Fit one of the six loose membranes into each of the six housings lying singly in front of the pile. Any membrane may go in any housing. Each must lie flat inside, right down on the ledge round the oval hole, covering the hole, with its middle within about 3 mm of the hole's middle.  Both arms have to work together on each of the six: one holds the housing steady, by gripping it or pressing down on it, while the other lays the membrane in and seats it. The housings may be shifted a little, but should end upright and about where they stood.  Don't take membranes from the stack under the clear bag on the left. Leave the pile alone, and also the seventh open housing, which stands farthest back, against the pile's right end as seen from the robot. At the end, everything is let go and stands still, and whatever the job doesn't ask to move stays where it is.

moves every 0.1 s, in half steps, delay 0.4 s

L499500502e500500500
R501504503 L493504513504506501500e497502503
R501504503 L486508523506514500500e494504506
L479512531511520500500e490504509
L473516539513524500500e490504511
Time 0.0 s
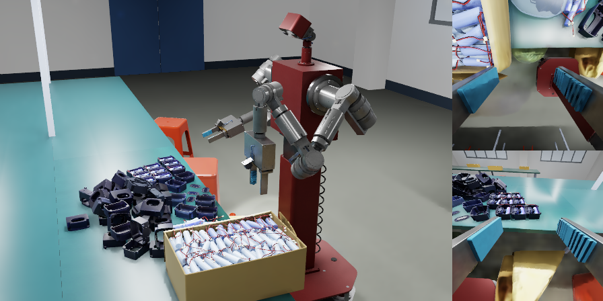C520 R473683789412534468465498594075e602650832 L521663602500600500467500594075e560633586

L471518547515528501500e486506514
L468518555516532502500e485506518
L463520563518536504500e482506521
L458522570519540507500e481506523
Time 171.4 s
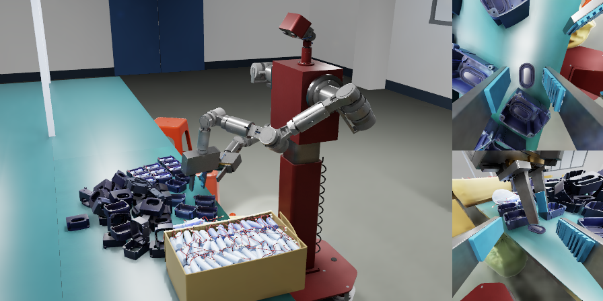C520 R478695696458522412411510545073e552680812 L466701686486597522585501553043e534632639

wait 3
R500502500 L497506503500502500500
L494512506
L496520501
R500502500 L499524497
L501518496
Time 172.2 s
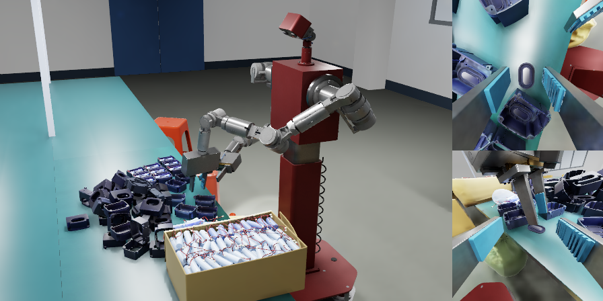C520 R478695696458522412411510545073e552680812 L466702685486597521585501552043e534632640

L502516501
L501520504
L501518503
L500510500
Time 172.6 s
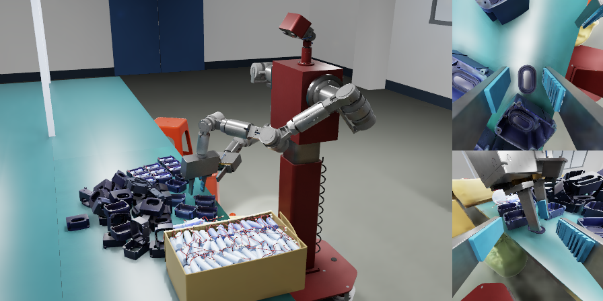C520 R478695696458522412411510545073e552680812 L466706686486597522586501552043e534632641

L500508500
L500506500
L500504500501500498479
L500504500501500498479
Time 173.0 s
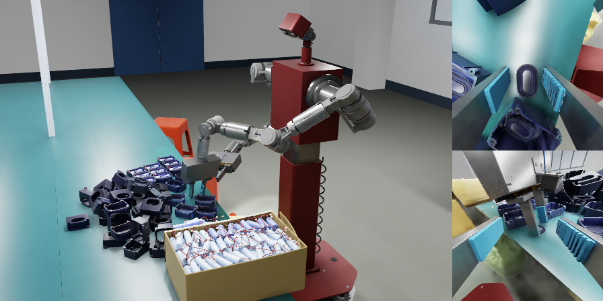C520 R478695696458522412411510545073e552680812 L466709686486597522585501552043e534633642

L500502500500500500492
L500502500500500500493
L501502498500500500493
L501500496500500500493
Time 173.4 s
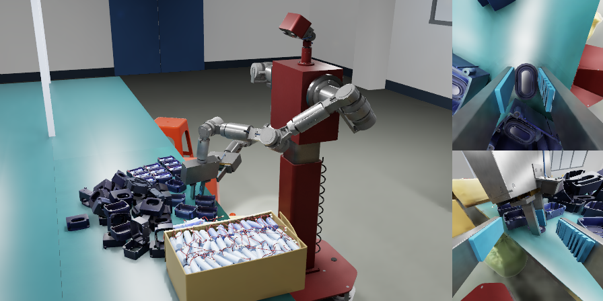C520 R478695696458522412411510545073e552680812 L466710686487597521585500552030e534633643

L501488496
L500476500
L497472501
L498480499
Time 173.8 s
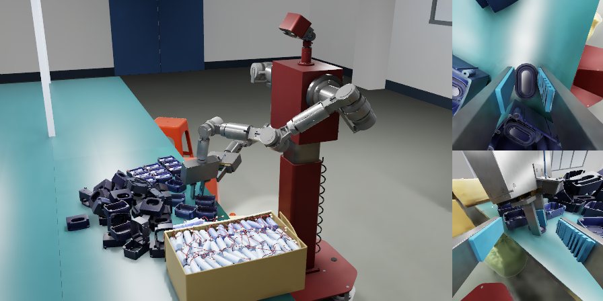C520 R478695696458522412411510545073e552680812 L466710686487597522586500552030e534633643

R503498491498500499500 L500480500
R507496479496498499500 L500476500
R509496474496498499500 L500474500
R507496481 L500484500
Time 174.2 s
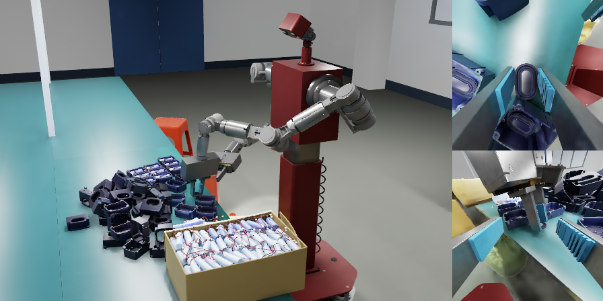C520 R478695696458522412411510545073e552680812 L466706686487597522586500551030e534632642

R507496481497500497500 L502488494500496500490
R508496477497498497500 L504488489500492500490
R509494474496498499500 L503488486500494500490
R509496474496500499500 L503492480500490500490
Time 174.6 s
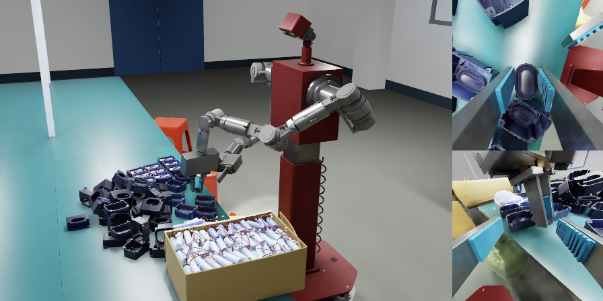C520 R479695693459521411411512544073e551680811 L466702686487597522586500551030e533631641

R509496474495500496500 L505496474500484500490
R509496474e484500492 L506500472498484499490
R509496474497498497500 L507500473498486499490
R509496474 L506498472500484500490
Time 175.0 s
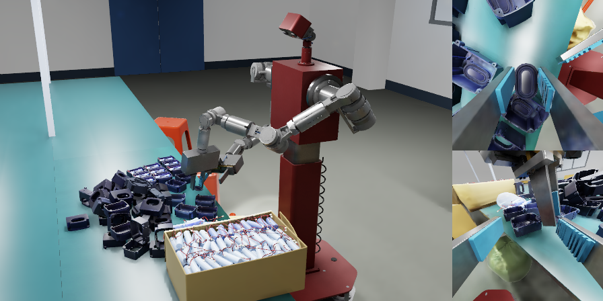C520 R481694688460520411411514543073e550680808 L466699684485597522583500556030e534632638

R509496475496498499500 L506500472500484500490
R511496474 L506500472500484500490
R509500475499500497500e503498480 L506500470500482500490
R511496474 L506500470500484500490
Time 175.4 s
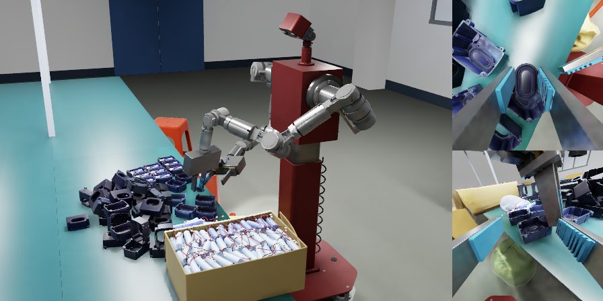C520 R483694682461518410411517542073e547680805 L467698679483597519576500565030e535635633

R511496474499498497500 L506500472500484500490
R511498474e482498490 L506498472500482500490
R509498475496498499500e477498492 L506498472500484500490
R509496474 L506498472498484499490
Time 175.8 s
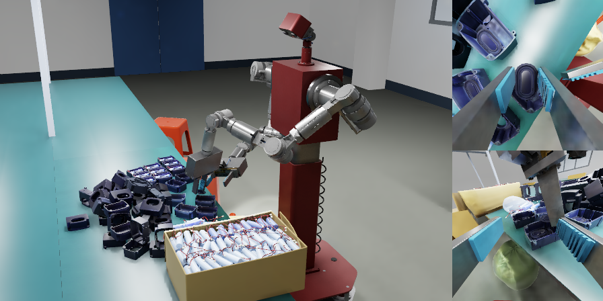C520 R485693677462517409411518541073e545680802 L469698673481597517567500574030e537638628

R509504474498500493500 L506500470498482499490
R511500474 L506500472500484500490
R514498473 L506500472500484500490
R512498472499500497500e486496485 L506498472500484500490e510516495
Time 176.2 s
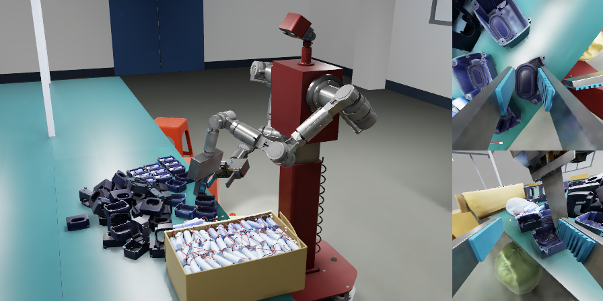C520 R487692672463516408410519539073e544679799 L470698667479597515557500582030e539640625

R511498474e481496487 L506498472500484500490e512516496
R511500476 L507500473500482500490
R511500474 L507500473500484500490
R511500474 L506500472500484500490
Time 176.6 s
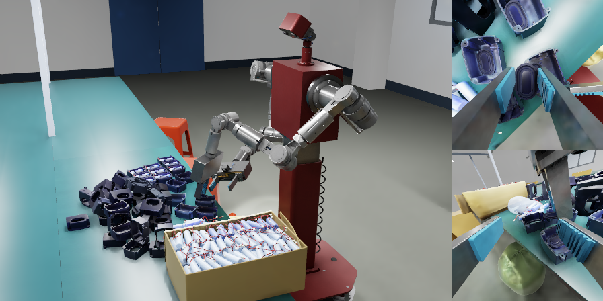C520 R490693666464516408411523539073e545679795 L471697661477597511546501589030e541642622

R511500474 L506500472500484500490
R509500475 L506498472500484500490
R509500475502500501500 L506498472500484500490
R511502474 L506500472500482500490
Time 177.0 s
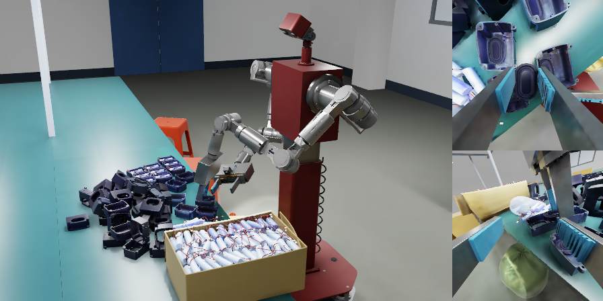C520 R492693661464516408411522539073e543678791 L472697656475597509535500594030e543645620

R511500474e497492478 L508502471500482500490
R507502479502500501500 L506502477500486500490
R504502478504500501500 L503508484501490498490
R504502476504502501500e488492481 L502514488501494498490
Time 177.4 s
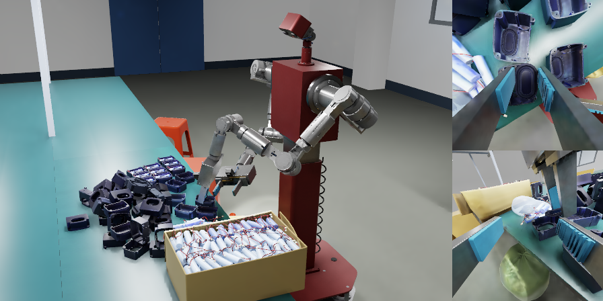C520 R494693656464517408410521539073e543676786 L473697650474597506523500597030e545647618

R504502482e480494491 L501512492
R503508486503502499500 L501510498
R503504484 L500510500
R506500483501500503500 L500510500
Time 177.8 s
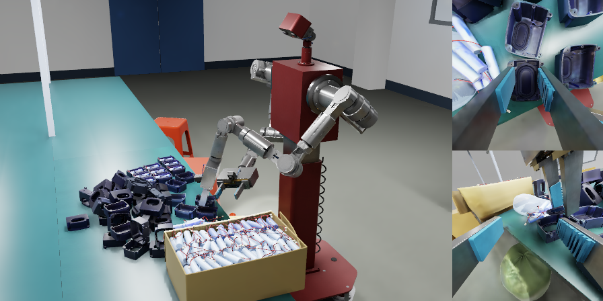C520 R495694651464518409410520540073e544675781 L474698646475597504514500599030e546648617

R505500487 L500508500
R501504490503502503500 L502504501
R500504489505502504500 L502502501
R500504489503502503500 L501502498
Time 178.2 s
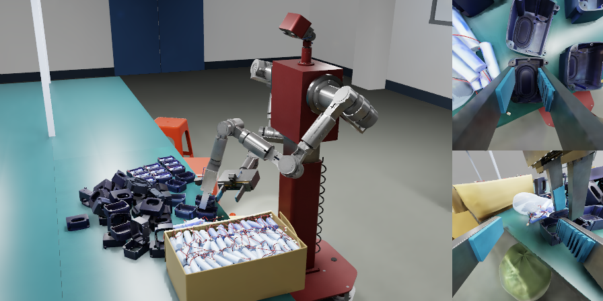C520 R496695648463520409411519541073e542673779 L474700645475597504513500599030e547649616

R498502493
R498500493501502503500
R499500491
R501500492501500503500
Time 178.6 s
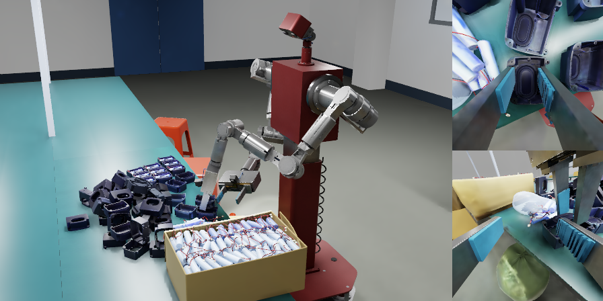C520 R496696645461521410411515542073e540672777 L475701645475597503513500599030e547649616

R501500492503500503500
R501502492
R500500494502502501500
R499502497
